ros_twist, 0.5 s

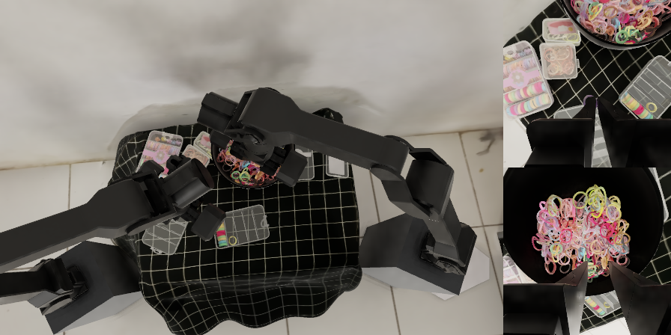R 217 -23 88, 2 2 -100, -57 -82 -3, 25. L 156 119 73, 27 -22 -94, -66 -75 -1, 2. Camera -2 6 829, 27 -2 -96, -9 -100 0

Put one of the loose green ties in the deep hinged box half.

right_twist: {linear: {x: -0.008, y: 0.030, z: -0.015}, angular: {x: 0.01, y: -0.01, z: -0.03}}
right_gripper: {position: 0.025}
left_twist: {linear: {x: -0.008, y: 0.026, z: -0.013}, angular: {x: -0.01, y: 0.01, z: 0.15}}
left_gripper: {position: 0.000}
